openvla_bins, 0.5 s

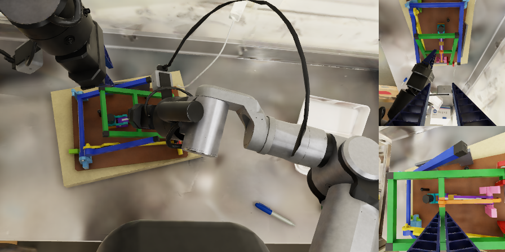R -131 -21 779, -58 -11 81, 81 5 59, 10. L -156 -100 601, 11 28 95, -16 -94 30, 40. Camera 878, 14 -32 -94

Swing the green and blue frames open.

151 118 109 117 60 149 0 128 128 128 128 128 128 101
